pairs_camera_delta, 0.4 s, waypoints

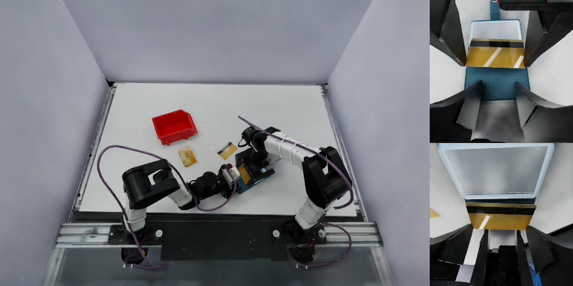R 122 129 977, -8 55 83, 48 75 -45, 85. L 89 161 984, 83 -22 51, 48 75 -45, 50. Camera 946, 0 -51 -86

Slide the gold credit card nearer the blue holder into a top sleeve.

R: position x=+1 y=+2 z=+0 rotation rx=-0.5 ry=+0.2 rz=-0.6 grip=-6 | L: position x=-3 y=+6 z=+7 rotation rx=-1.0 ry=-2.2 rz=+0.9 grip=+1
